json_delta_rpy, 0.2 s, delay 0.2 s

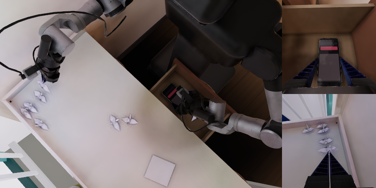R 537 -382 89, 58 -7 -81, -12 -99 0, 5. L 142 76 -111, 0 -64 -76, -100 -1 0, 75. Camera 469 136 1250, -15 -15 -98, -70 72 0

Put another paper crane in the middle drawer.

{"right": {"grip": 0.03}, "left": {"position": {"x": -0.3, "y": -0.1, "z": -2.6}, "grip": 0.32}}
